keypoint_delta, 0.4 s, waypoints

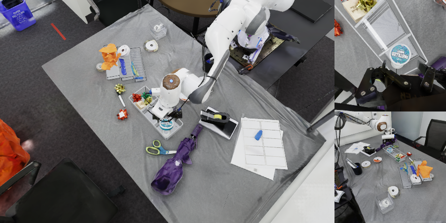R -3 1041 464, -6 100 -4, 99 6 8, 88. Camera 1129, 0 89 45, 100 0 0

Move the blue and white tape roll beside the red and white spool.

R498562497507501497498498497
